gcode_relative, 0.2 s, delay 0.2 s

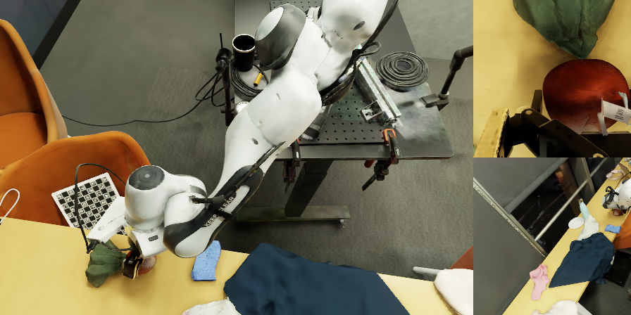R 595 -531 26, 35 -24 -91, -90 20 -39, 88. Camera 717 -258 899, -46 -2 -89, -3 100 -1

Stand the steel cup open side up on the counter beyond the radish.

G91 G1 X-1.4 Y-0.1 Z5.2 A0.0 B0.0 C0.0 S88.2
